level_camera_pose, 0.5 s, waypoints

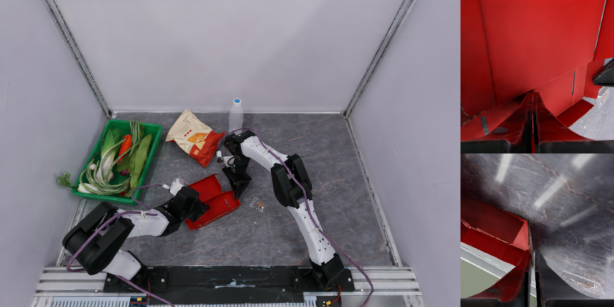R 39 962 463, -26 89 -38, 80 42 43, 5. L -75 964 415, 32 70 64, 66 -65 37, 0. Camera 981, 1 83 56, 100 -2 0
R510741366474589462580542543005 L481741354532570564566435537000

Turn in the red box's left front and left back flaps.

R511736370473590466578542548022 L480743352531572562568438538000
